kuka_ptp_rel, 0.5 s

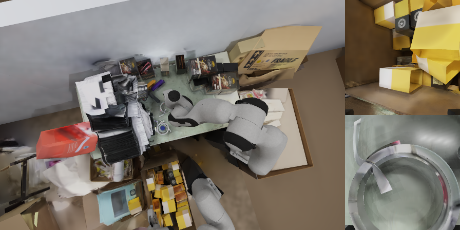R joints 8 36 5 -119 5 158 -12, 573 -76 39, 4 9 -99, 89 -45 0, 72. L joints 76 32 0 -139 -60 141 -58, 142 570 -14, 48 -31 -82, -68 46 -57, 78. Camera 448 41 1137, 6 -7 -100, -74 -68 1

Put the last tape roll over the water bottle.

R: GRIP(69.7)
